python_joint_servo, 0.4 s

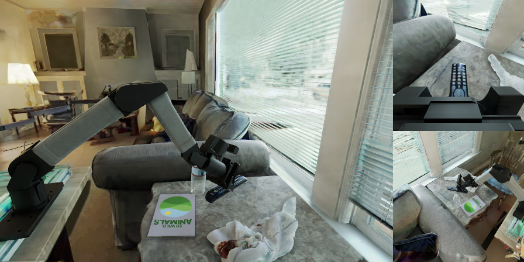R joints 9 147 87 23 -15 -11, 564 125 84, 71 37 -60, 46 -89 1, 45. Camera 281 -484 504, 25 93 -28, 97 -26 0
arm.servo_j([0.158, 2.570, 1.511, 0.398, -0.256, -0.199])
arm.gripper.move(0.045)

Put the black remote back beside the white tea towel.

arm.servo_j([0.242, 2.745, 1.857, 0.204, -0.200, -0.148])
arm.gripper.move(0.000)
